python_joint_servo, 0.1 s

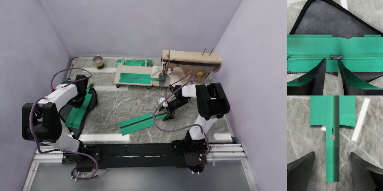R joints 4 101 45 -49 -54 -107, 206 -175 21, -21 79 -57, 97 25 -1, 68. L joints -6 93 59 -53 -40 -78, 289 353 83, 14 62 -77, 96 -27 -5, 24. Camera -134 -8 861, 51 -7 -86, -9 -100 2
right.servo_j([0.071, 1.765, 0.777, -0.853, -0.935, -1.861])
right.gripper.move(0.068)
left.servo_j([-0.107, 1.619, 1.036, -0.924, -0.697, -1.361])
left.gripper.move(0.024)

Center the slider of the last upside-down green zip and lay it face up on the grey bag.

right.gripper.move(0.069)
left.servo_j([-0.109, 1.616, 1.097, -1.001, -0.701, -1.366])
